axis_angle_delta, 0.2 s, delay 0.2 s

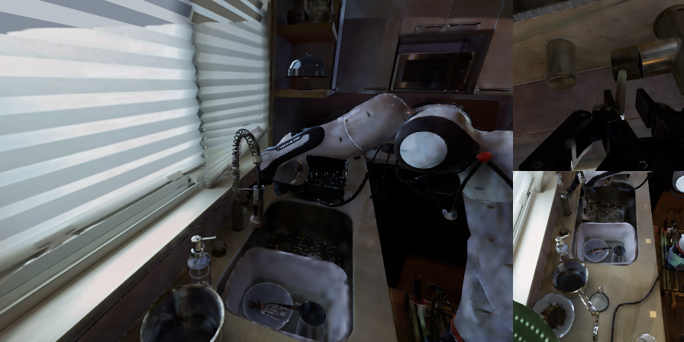R 714 -256 379, 57 -10 -81, 18 98 1, 29. Camera 322 528 836, 40 -84 -37, -90 -43 0

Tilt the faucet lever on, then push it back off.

position: 0.1 1.3 -0.1; rotation: -0.86 0.10 -0.49 0.8; gripper: 2.8
